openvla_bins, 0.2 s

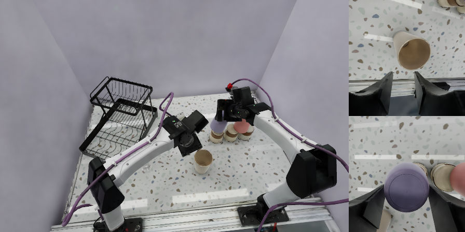R 240 6 855, -19 -6 98, 98 0 20, 67. L 75 143 729, 18 25 95, 89 -45 -5, 34. Camera 873, -3 -63 -78

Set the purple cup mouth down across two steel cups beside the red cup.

134 126 130 133 135 124 77 136 132 130 125 124 133 99
